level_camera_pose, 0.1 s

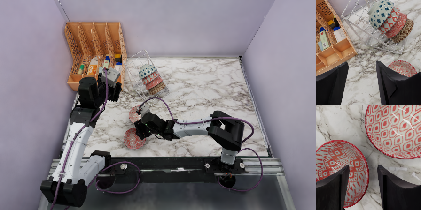R -90 899 350, -67 63 40, 67 26 70, 49. L -192 668 477, 36 32 88, 88 18 -43, 50. Camera 961, 0 87 49, 100 0 0
R477725337433563540567526570049 L452667369536532588588518457050

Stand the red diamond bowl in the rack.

R478726337434564539566526570046
